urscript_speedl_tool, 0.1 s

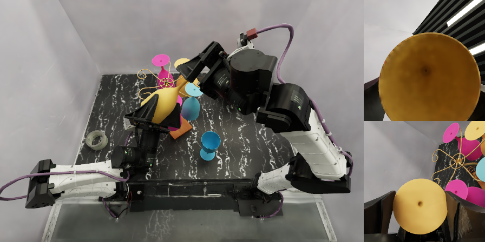R 18 341 352, -49 19 85, 60 78 18, 74. L -59 415 310, 19 -41 89, -59 -78 -23, 88. Camera 852, -2 86 51, 100 3 0

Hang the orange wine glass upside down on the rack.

speedl(in_tool([-0.005, -0.004, 0.000, 0.02, -0.02, 0.01]), a=5) # right
rq_move(93) # right
speedl(in_tool([0.137, 0.009, -0.082, -0.03, 0.10, -0.04]), a=5) # left
rq_move(0) # left
